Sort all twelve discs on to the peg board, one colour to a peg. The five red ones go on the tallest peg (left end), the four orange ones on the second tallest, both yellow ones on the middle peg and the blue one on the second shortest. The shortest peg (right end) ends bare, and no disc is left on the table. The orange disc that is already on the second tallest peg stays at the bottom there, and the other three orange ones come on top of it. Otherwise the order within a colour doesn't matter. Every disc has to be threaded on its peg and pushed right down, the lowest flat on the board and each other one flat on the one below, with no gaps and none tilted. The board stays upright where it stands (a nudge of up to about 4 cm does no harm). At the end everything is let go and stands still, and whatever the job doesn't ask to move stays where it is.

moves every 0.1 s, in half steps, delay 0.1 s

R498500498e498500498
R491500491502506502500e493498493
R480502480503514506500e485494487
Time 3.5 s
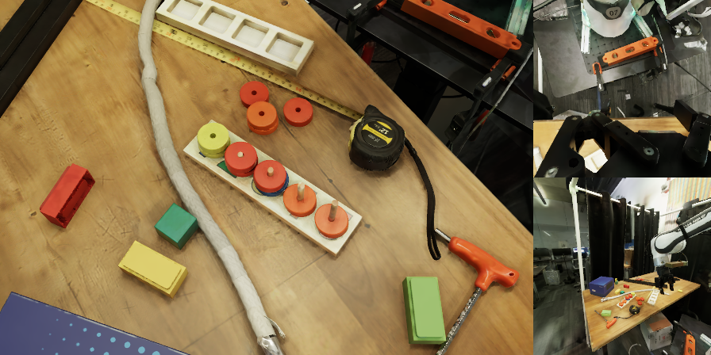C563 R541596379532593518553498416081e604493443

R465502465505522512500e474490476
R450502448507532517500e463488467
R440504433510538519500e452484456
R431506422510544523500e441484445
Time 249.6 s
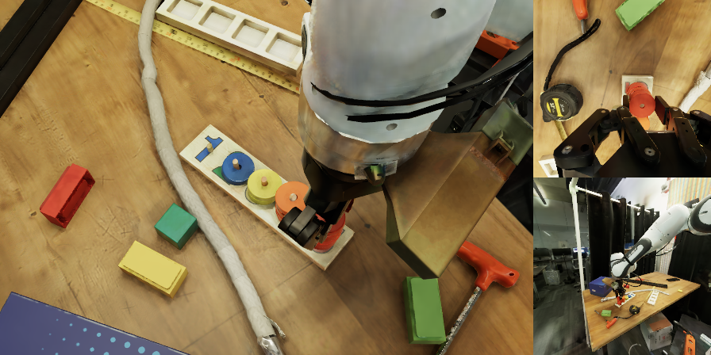C563 R515624300500600500436500423035e569501390

R502508502
R502504502
hold
hold
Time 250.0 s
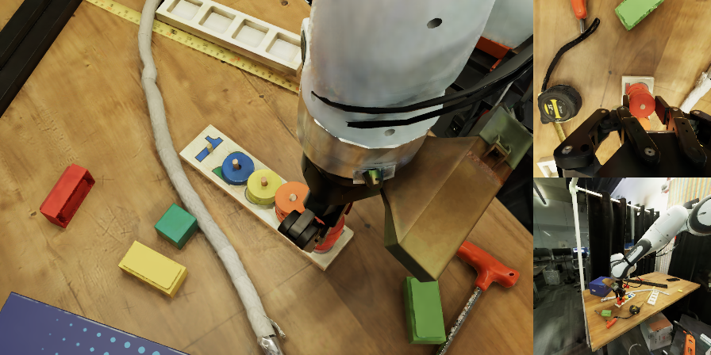C563 R515625300500600500436500423035e569501390

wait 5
R502502504
R502502504
R502502504
R502502504500500500530
R502500504500500500530
R502490504500500500529
R500476500500500500520
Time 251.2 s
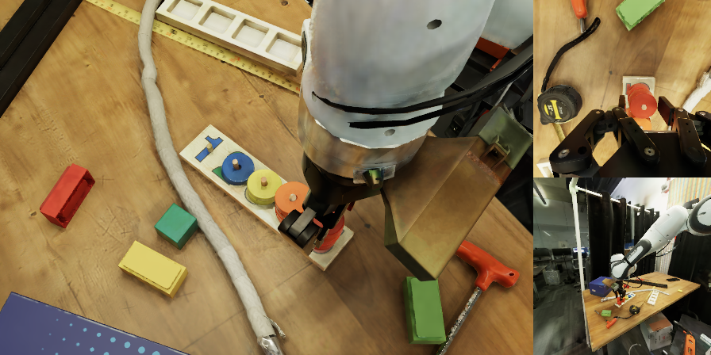C563 R516626300500600501436500423054e569501390

R500444498500500500511
R500414498
R502386500
R504370504
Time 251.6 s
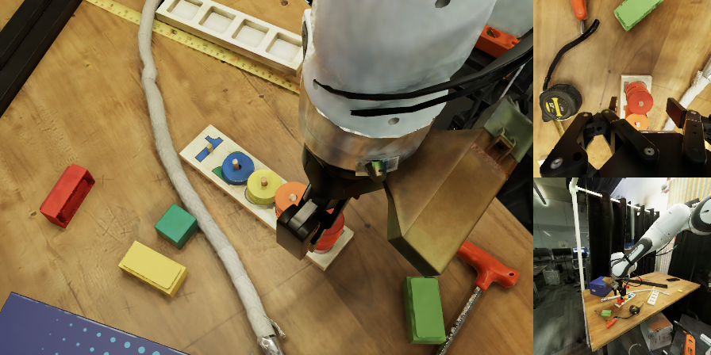C563 R515619299499600499436499423065e570499392

R503382506
R505402508
R505436508
R505462508
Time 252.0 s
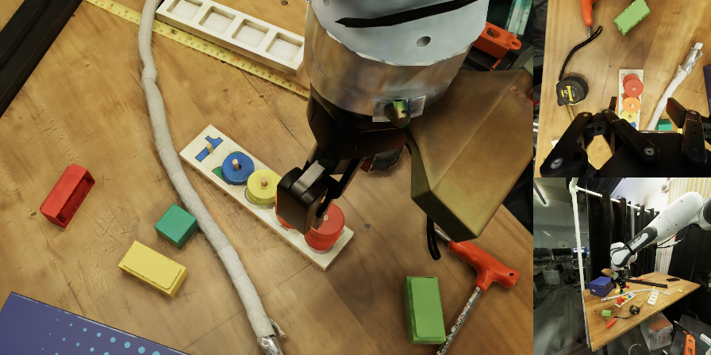C563 R515605299499600498436498423065e572497397

R503480506
R503484506
R504484504
R504484504
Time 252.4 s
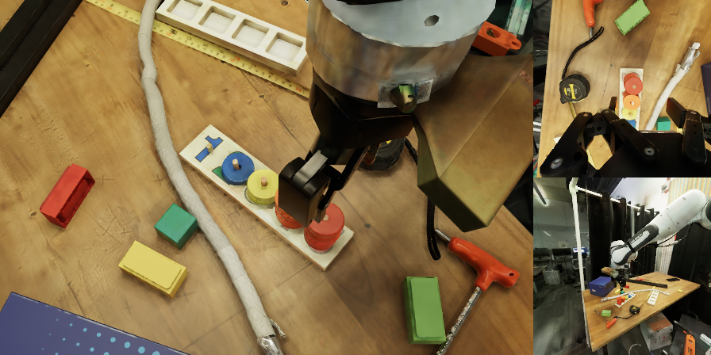C563 R515605300500600499436499423065e573496398

R502486502
R500488500
R500494500
hold
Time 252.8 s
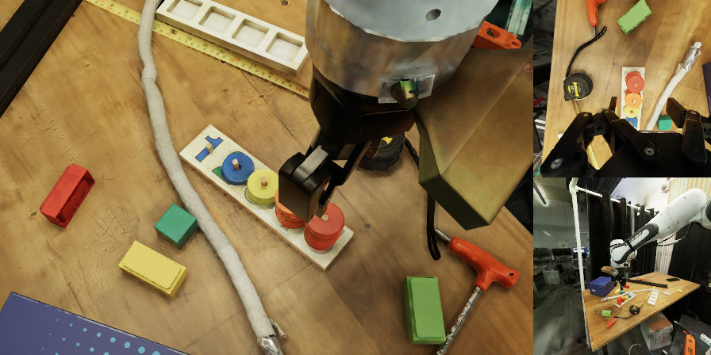C563 R515603300500600500436500423065e573496398

hold
hold
hold
hold
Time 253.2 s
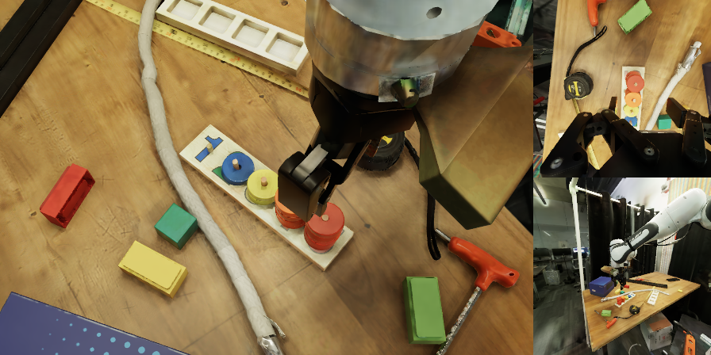C563 R515602300500600501436500423065e573496398

hold
hold
hold
hold
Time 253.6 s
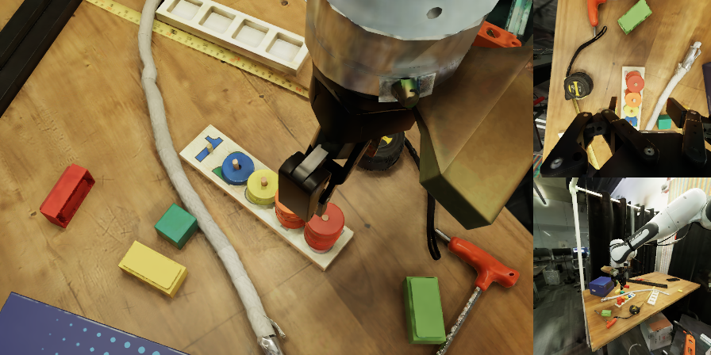C563 R515602300500600501436500423065e573496398

hold
hold
hold
hold
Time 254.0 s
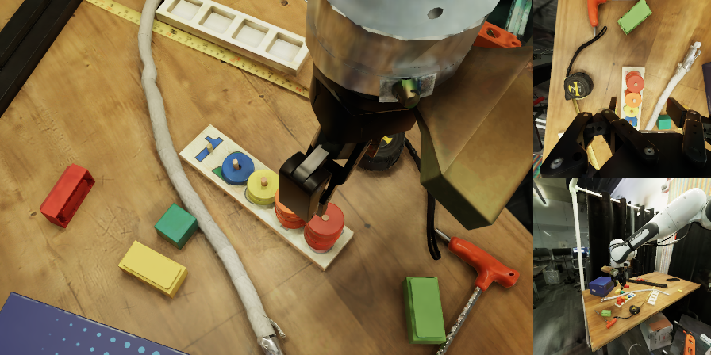C563 R515602300500600501436500423065e573496398

done
